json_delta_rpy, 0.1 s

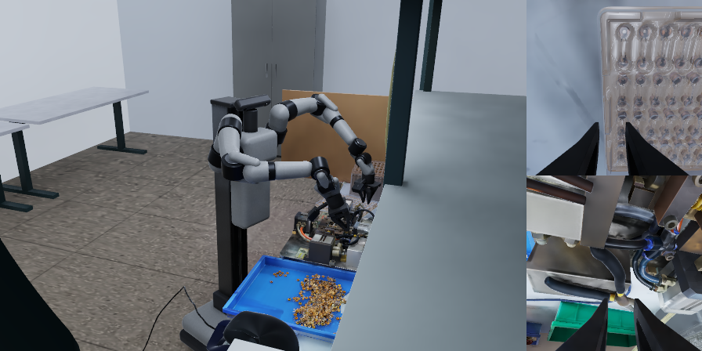R 541 -32 148, 34 25 -91, -60 80 0, 21. L 368 386 66, 0 0 -100, -100 -9 0, 21. Base. Camera 1348 -1305 881, -65 68 -34, 72 69 0

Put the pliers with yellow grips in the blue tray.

{"left": {"position": {"x": -0.1, "y": 0.9, "z": -2.2}, "rotation": {"roll": 0.0, "pitch": 0.1, "yaw": 0.2}, "grip": 0.25}}
